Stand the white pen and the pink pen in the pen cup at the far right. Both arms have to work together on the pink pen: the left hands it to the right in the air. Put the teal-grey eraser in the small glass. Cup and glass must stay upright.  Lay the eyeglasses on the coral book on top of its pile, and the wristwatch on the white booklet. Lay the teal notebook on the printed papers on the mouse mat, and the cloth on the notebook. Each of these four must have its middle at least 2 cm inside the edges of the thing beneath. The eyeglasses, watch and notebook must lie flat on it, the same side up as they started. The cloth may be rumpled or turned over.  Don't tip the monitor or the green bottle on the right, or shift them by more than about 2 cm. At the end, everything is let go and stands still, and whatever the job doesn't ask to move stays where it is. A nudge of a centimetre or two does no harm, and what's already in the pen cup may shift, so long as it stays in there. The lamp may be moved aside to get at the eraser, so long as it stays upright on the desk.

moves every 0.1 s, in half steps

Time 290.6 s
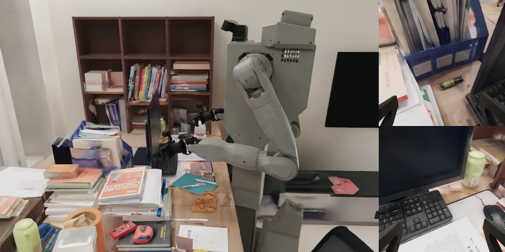C520 R505658701413533537539498592089e650650636 L460662585414536536539502592089e608649527

R503508480500484494494 L499502466496502495500
R507518454501466487494 L499506434491506489500
R511520446504456483485 L497508391485508484493
R514520460503466486488 L497504428490506491493
R513520458502466484494 L501506426489506489500
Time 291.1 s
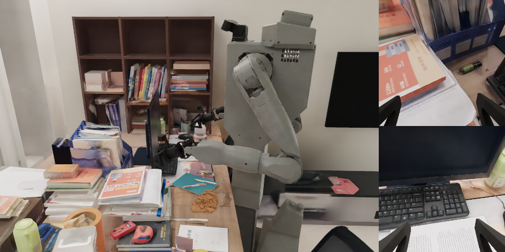C520 R505661692410541513512494599071e657648650 L459664568420547536543503590082e607646515

R510516461501470487500 L507508463496506491500
R510518455503464486492 L496504422489506489495
R511516468502472488492 L497504445491506493495
R511520457503464486492 L499506423489506489500
R510518466502472488500 L499506451493504492500
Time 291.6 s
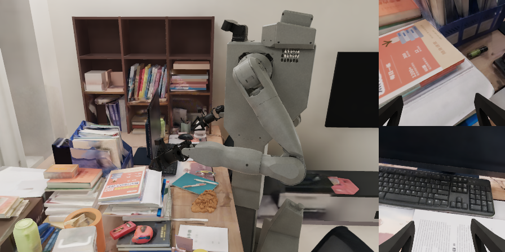C520 R507665680414549488483494598061e660644667 L460664553426556537547504588078e604642504

R511522448504458483489 L499510423490506487495
R514528438507446480490 L499510395486510482495
R517532420510432477489e463466649 L496510366483510479492
R518532426516430476494e444464654 L495512360479510480495
R517534424520426479492e424464649 L500514373483512479493
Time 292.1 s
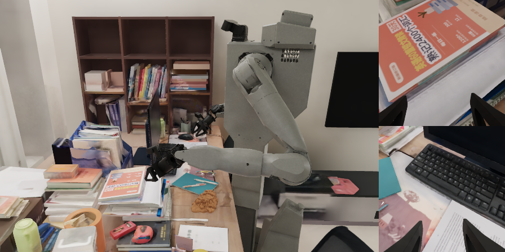C520 R510670662434561457442495581043e654639690 L459665525438570536555505584068e599631484

R517530429519430482495e416470629 L501516374483512479495
R511522457516448487500e430478595 L501512422488506487500
R508518462517454489500e429482576 L498510419488506487495
R505514474515466494500 L502510458496506491495
R501512471513468495500 L496508422488506487500e478470468
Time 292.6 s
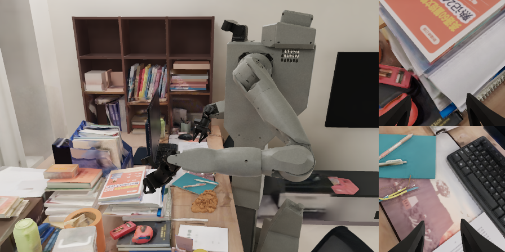C520 R513675650459572443416495553039e640636708 L461668506450580534560504580060e595620470

R503512475511472496500 L495504439493504492500e485492489
R505514465511468496500 L492514421489504489500
R499510477512472497500 L494514448493504492500
R499512470514468497500 L492518428488508487500
R498510475512472497500 L493512445493506492500e479500496
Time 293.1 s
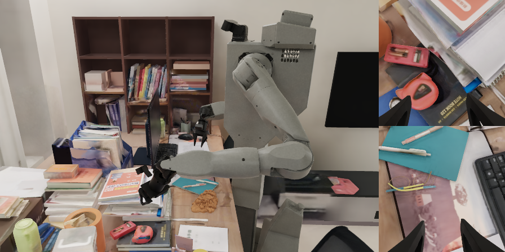C520 R516679640481579442403495524039e626636713 L460671488460587530564503577060e590614464

R500512463512466497500 L487526425489506489494e467502492
R498508473511472500500 L488522453495502493494
R501512461513466499500 L488534438491506489500
R498508473511474500500 L491524450493506492500e473504496
R504514455513462499500 L484540433488508487500e455506496
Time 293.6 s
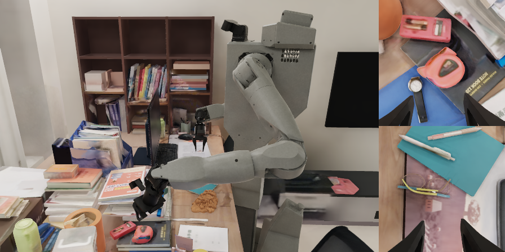C520 R518683631498585447400496497039e613638713 L459677474469592525567503574054e584613462

R500518442517450504500 L480564418490508485500
R507524426519440505500 L477568412487508484500
R494514421517440510500 L474552414486508486500
R498516425518440512500 L478534440491506489500e447500498
R500520425518440512500 L481522463493506494500e458508504
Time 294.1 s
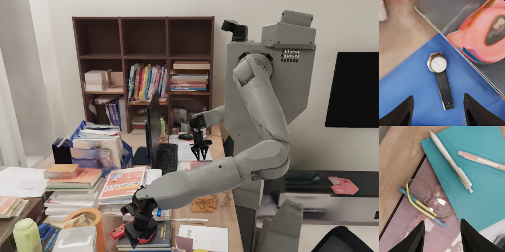C520 R520689615515593466415495447039e592642706 L457692456483597518571499570054e570611459

R502520426518440512500e397498464 L484508487
R502520424516440513500e393490464 L496504495
R497516434516444513500e399486463
R490512444514454514500
R494506457508468510500 Le499514509
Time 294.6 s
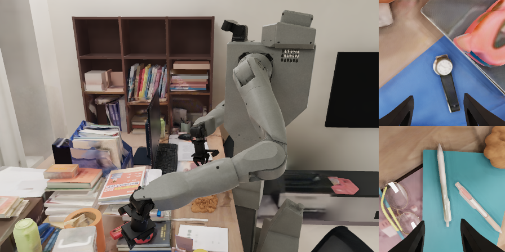C520 R522694597517598489452498412039e569641696 L454692455482597518572500569054e568612460

R500508472506478504500e448484484 Le500516511
R505510491504490500500e465484499 L494500502
R494502502
R491496504
R503504501
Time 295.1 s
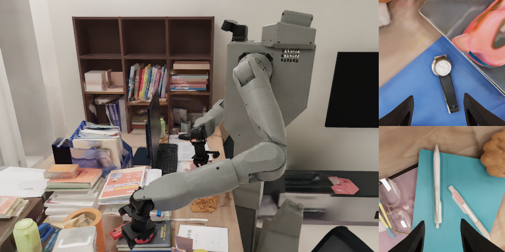C520 R522695594515599493462500408039e562639694 L455693455483597518572500569054e568614461

R505506502
R505504502
R503504503
R503504501
R503502501
hold
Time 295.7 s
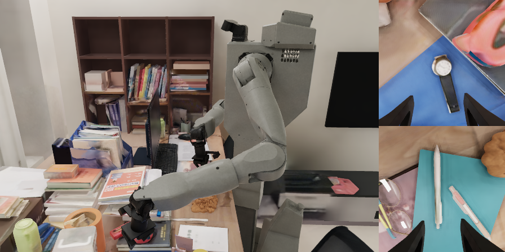C520 R522695594515599493462500408039e562639694 L454693455483597518573500569054e568614461

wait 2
R523520493 L498526505
R545540488 L494552511
R567560484 L492574518
R572570482 L491580521
R547556488 L490558513
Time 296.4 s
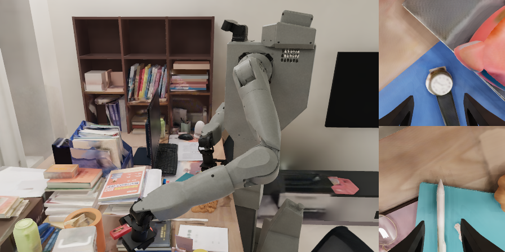C520 R534707590516599493462500408039e569643693 L454708458484597518573499569054e564620465

R524540495 L490534508
R506524498 L494520500
R492516501e518512491 L497516499
R496510500500500500492e519512488 L496510500500500500492
R503510497499500498492 L500510500499500498492
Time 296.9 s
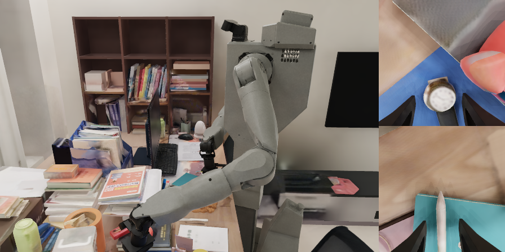C520 R535712590515599493460499408034e573645691 L452712459483597518572500569049e562622468

R508508499502498499485 L500506500500500500485
R500502500500498500485 L500504500500500500485
R497500499498500501485 L500502500500500500485
R497500497498500501489e507504497 L500500500500498500485
R497500499500500500491e509506494 L502466499500500500492
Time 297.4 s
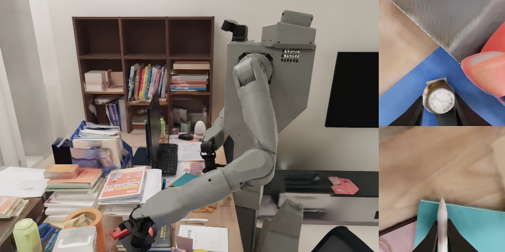C520 R536713590516599493461500408010e574646691 L452713459483597518572499569032e562623468

R502502499500500500493 L502432499500500500492
R500466500500500500493 L508398499500500500492
R497432503500500500495 L508380499
R486420540495516498492 L534402521
R469426579491534495492 L560436541
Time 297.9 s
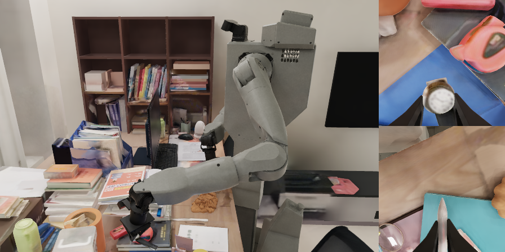C520 R535701592517598488455497411009e576644695 L454686459481597517572502569032e571614461

R467448626494546490492 L592476568
R473464640495548487492e551444611 L615502583
R474462640492550486492e557438609 L621508585e619534549
R471454643490554487492e567436602 L616504585e618540562
R459450650489558489492e579436595 L608506581e616542574
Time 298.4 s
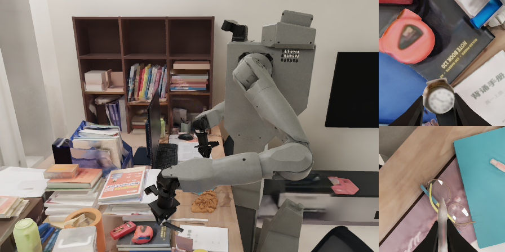C520 R528691621520594473424498435009e588633717 L477685478483597518573500568032e594617468

R464452657487558490492e590434589 L621520581e622534578
R471454658485560491492e598432581 L628548571e624530588
R476454661485560491492e601428574 L632572559e622530600
R474452661484562492492e599426568 L623592549e609530605
R473452662484562493492e593424560 L618604541e598530609
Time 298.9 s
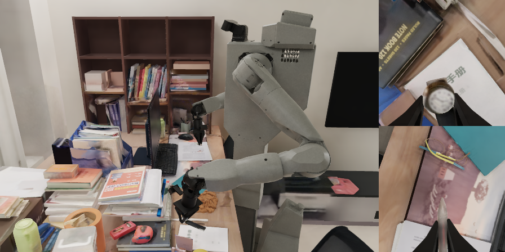C520 R519679651509588453403497475009e606619732 L500695490483597517573501568032e615623484

R477460656483562496492e591426550 L582600527e562536596
R482470647483560496492e587430540 L548592517e529540577
R494482630485560500492 L516562508
R500490612486558502492 L493530503
R510498589484552504492 L486510497e492524529
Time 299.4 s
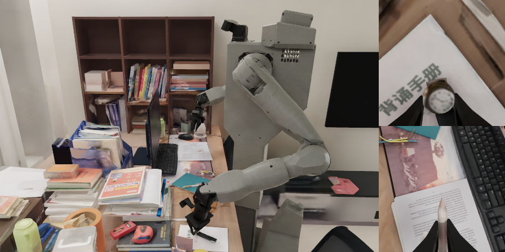C520 R511670683477578442405494529009e625603741 L509712493484597518573499569032e621630498

R514506555492532501492 L496506500e497526536
R513508549492532501492 L499506503
R502498532491526504492 L500504506
R505496550492532507492
R507500538493526505492 Le499518530
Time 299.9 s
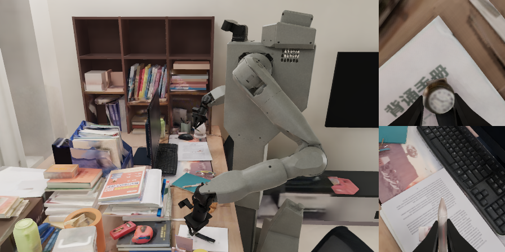C520 R511670693459572444416494554009e634595743 L508712492482597517572501569032e621633502

R508502551491532504492 Le499522539
R504500537493526503492 L500504506
R504500552492534507492
R505500539493526505492
R508500553491534506492e525468503 Le496520534
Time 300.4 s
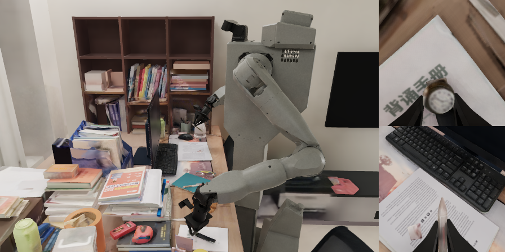C520 R511669704440565453435494575009e640586745 L508712492482597518572500569032e620635506

R501494571490550513492 Le496522538
R496492592488566518492
R512504594491566515492
R510502584495560515492
R502494579499556518492 Le495516530
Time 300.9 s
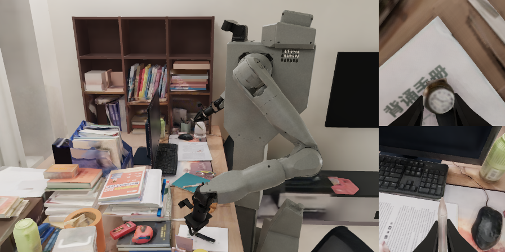C520 R510668728415552492488495599009e645579745 L508712492483597518572500569032e620638510

R497490577500556522492 Le495518535
R494488576503558523492e518548480
R494490576502560521492e520572468
R502502570498560522492
R502508570498558522492
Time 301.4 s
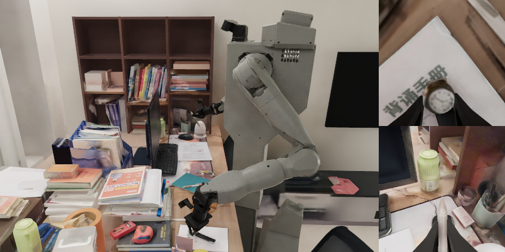C520 R508664748414536537537494593009e648589741 L508712492483597518572500569032e619639514

R495498567502552521492 Le496512521
R487488559503544518492 Le494512524
R485480543502532516492
R489484530501522513492e495558465
R493490516501510508492e499536477
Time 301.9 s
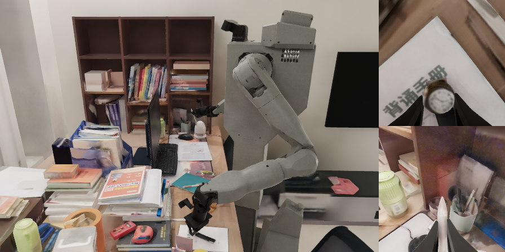C520 R507662763429524567569501573009e646608731 L508712492483597518572500569032e619641517

hold
R502508495
hold
R499494503
R499494503
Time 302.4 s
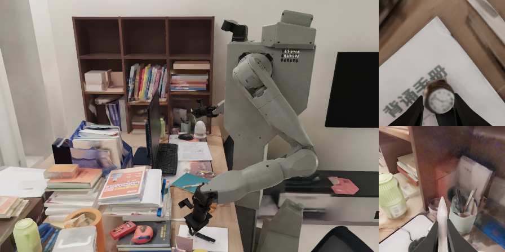C520 R507663763430524567569501572009e646610730 L508712492483597518572500569032e619641517

hold
hold
hold
R481498527506508504492 L500498500497500499522
R460496555510514509492 L500498500497500499522
R436492586512524514492 L498496501500500500515
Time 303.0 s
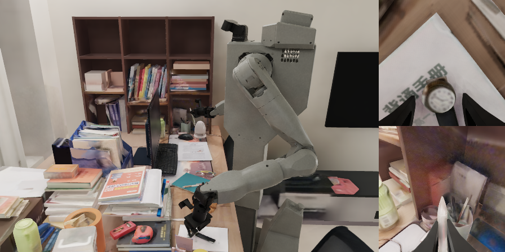C520 R503663770433518572573499568009e641616727 L508713492483597517573501569052e619641517

R421484599516526517492e402606445 L496496501
R422486605518528517492e390602441 L496460501
R420494608516528517492e375594442 L498424501
R434500598509522511492e387570455 L500418526499516503500e519484488
R446500584503516507492e403546468 L502430547495532504500e521482487
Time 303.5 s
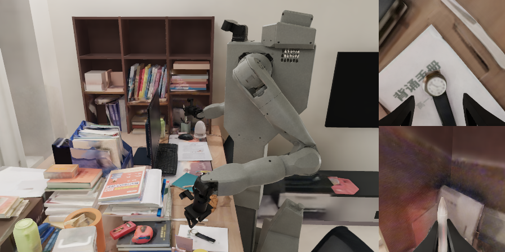C520 R491663789445505583583499555009e623633718 L509702494484597518574500567052e621639515

R467504557500512504492 L507466588493552505510
R481512533501508502492 L511490614493564505510
R494534513502508499492 L515498617493566503511
R499552496501508497492 L510494606491564504507e501488476
R499560481500506496492e476534456 L508494605490566506508e490496476
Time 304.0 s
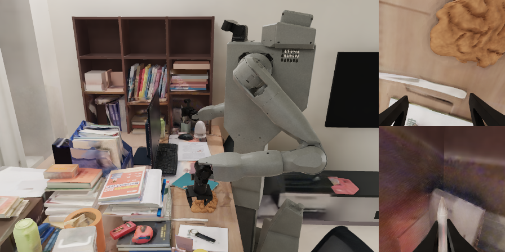C520 R487668798453502588588498547009e611638714 L512699524492598519599505515067e624634509

R499556481e477534453 L504494611492566507505
R500558483499504496492 L507496618493568505505
R502560484500504496492 L502494607491568506500
R503544490 L498492607492568507500
R498528494501502497492e482518473 L497492611492566507500
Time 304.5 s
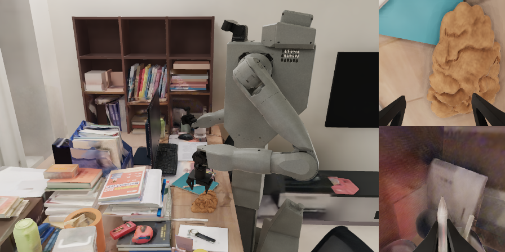C520 R489682795455504589589494545009e607643706 L515700551499599517592508461072e616635501

R495510498e486516476 L497494611492566507500
R496506495 L495492610492566507500
R494506491 L492492609492566507500e380536480
L489494612493566509500e370538494
L488496610491570510500e370542514
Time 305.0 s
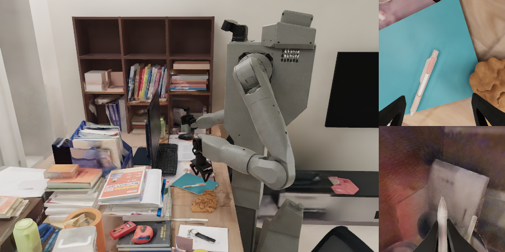C520 R488682795456503590590495544009e605645703 L519699582503599511553508415072e592643498

Re496508484 L491496622491576510500e370548542
Re495510483 L496496640490582508500e366552565
R501504497 L496496650491588510500e359552583
R500506494 L493494649489586511500e360546591
L493494647491586510500e360540595
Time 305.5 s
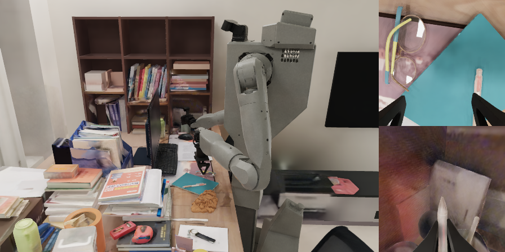C520 R487682794455503589589494545009e605646702 L521699603504600505511505401072e572651506

R501498504 L492492630491574510500e371530587
Re493510483 L490492610493562509500e383522573
Re496508484 L488494576495544509500e413512552
R498504494 L484494545499526507500e444506531
R499504496 L483494518500508504500
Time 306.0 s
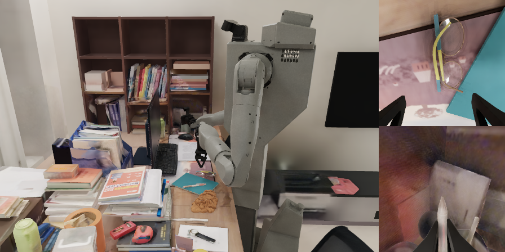C520 R487682794455503589589494545009e604647700 L522699620501600502479502402072e556655517

R501498504 L492498497
R502496506 L500500496
hold
L499500496
hold
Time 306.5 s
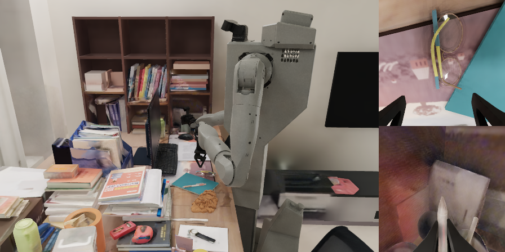C520 R487682795456503590589494544009e604647700 L520698620501600501479501402072e556655517

hold
hold
hold
R500498500500500500516 L516518491500496500500
R500498500500500500516 L532536483500492500500
R500498500500500500513 L545554473499490498494e517490463
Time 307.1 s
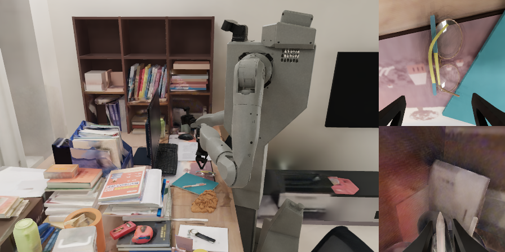C520 R487682795456503590589494544023e604647700 L524702618500600502482502402071e558654515

L553564472499492496494e515488462
L530554477497496499495
Re495508487 L507536484
R510484481e515512479 L503524497
R517474456 L498518501
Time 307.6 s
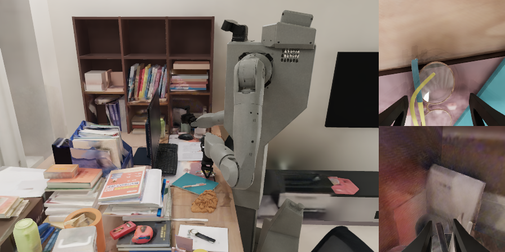C520 R488680795457503590590494544023e605648698 L530713614501600500484500401066e560653510

R522466426492492497500 L499512503501498502492e487498499
R534464417484486493500 L499508503500498500492e484498498
R537462405471472488500 L496504501500500500485
R537468405465464482500e617482496 L493502499501498502485
R525476434476472488500e577488493 L494500500501498502485
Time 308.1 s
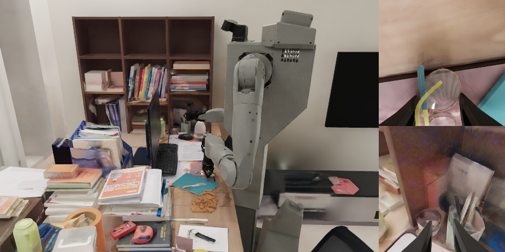C520 R493672774443522579581497559023e626647696 L531714615501600501484501401045e559652510

R540502432476482488509e571490484 L496500501500498500485
R555532417469484482509 L496500501500500500485
R577552417470492480518 L496466501500500500492e481496495
R593572430474502478514 L496430500500498500492e473494492
R596582438469508471512 L463410483501494502492
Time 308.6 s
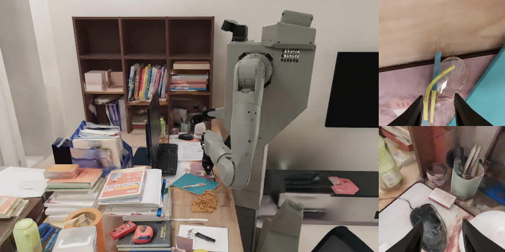C520 R510682755443552564576501565044e644645689 L530707614502600500485500401034e555651508

R593584430461510466506 L442410467502488499485
R577566439462510470500e515522429 L415424444500482500492
R562550451465508473500e498526430 L404434433497480499485e420456442
R500500500500500500500 L500500500500500500486
R500500500500500500500 L500500500500500500488
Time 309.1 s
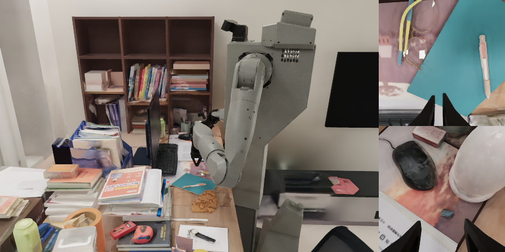C520 R524694744458574553579501561048e648647678 L513693604500600500496500400008e544646501

R513502506495502493500 L517498506503498492493
R513500506498504494500 L496490491501498497495
L485496495
Le514506507
R500498504 Le516508507
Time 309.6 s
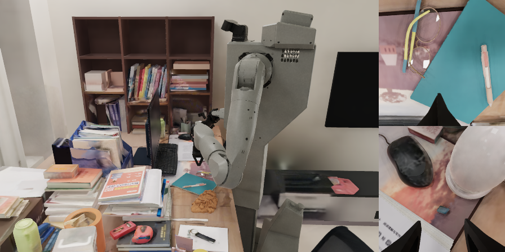C520 R525695744461576551579499561048e648647678 L516693605504600501496501400000e546647501

R500498506 L505500502
hold
hold
hold
hold
hold
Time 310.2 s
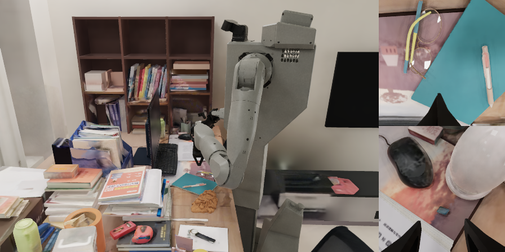C520 R525694744461576552579499561048e647648678 L517693606504600501496502400000e547647502

hold
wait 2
R495528509495500498496 L517512506504510500519
R490556517488502496500 L535524512509520501519
R487570522487504494493 L549532510509526501533e488484477
R486570519489502494500 L550534506508526499521e483482474
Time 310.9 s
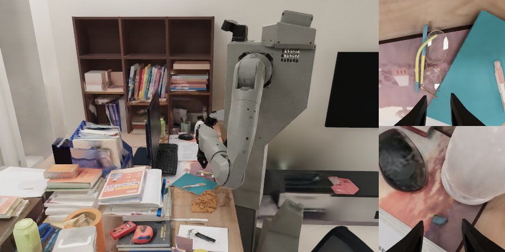C520 R524704749464580548581500559041e643649680 L526698609505600507482508402030e548646499

R488556507492500497500 L534532504507524501529
R496540506 L521530504509522505520
R499524503 L525540507505516502515
R499520498 L526550505502510499507
R502516499499500498495 L512546502
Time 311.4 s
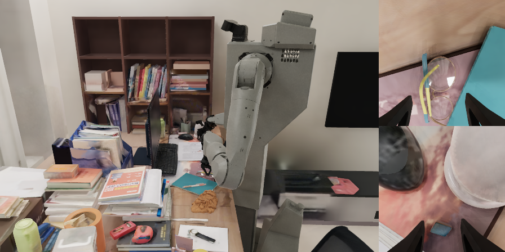C520 R523712749465582546581501559040e639650681 L531706610504599512468512406058e547645497

R502510499500500500495 L508536503
R500504500500500500491 L504526505
R499506498500500500491 L503520503
R501506497499500498491 L501512502
R501504497499500498491 L500510500
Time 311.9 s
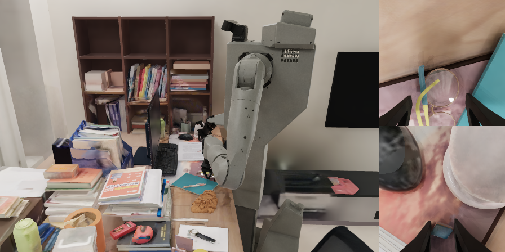C520 R523713750465581546581501559024e639650681 L532712610504599512468513406058e549645498

R499502496500498500491 L500508500500500500495
R501502497500500500491 L503506501500500500495
R501502497500500500495 L503504503502500499491
R499502498500500500495 L503502501502500499491
R502502499500500500495 L500502500500500500491
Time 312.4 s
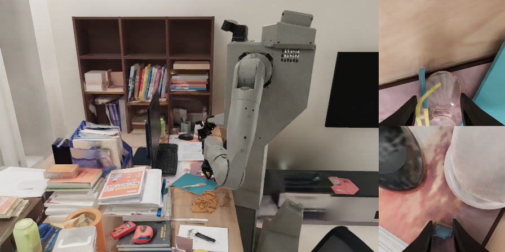C520 R522713749465581546581501559022e639650681 L532713611505599512468513406047e549645498

R501502497500500500505 L500502500500500500491
L500500500500500500491
L499502498500500500491
L499502498498500501491
L499502498498500501491
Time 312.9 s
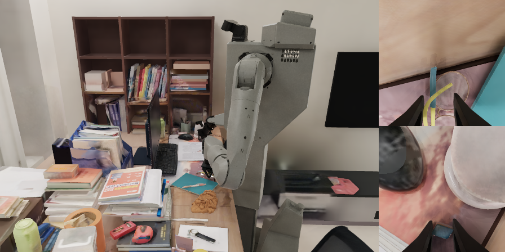C520 R522713749465581547581501559022e639650681 L532713611505599513468514406032e549646498

L501502497500500500491
L502502499500500500491
L499502498500500500495
L499502498500500500495
L499502498500500500495
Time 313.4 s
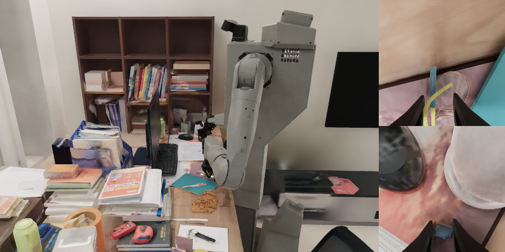C520 R522713749465581547581501559022e639650681 L532713611504599513468514406031e549646498

R499466496 L503502507500500500505
R496432491 L506502515
R465406495 L510502524
R440400501504500505500 L512502530
R407404510506500509500 L512500523501500497540
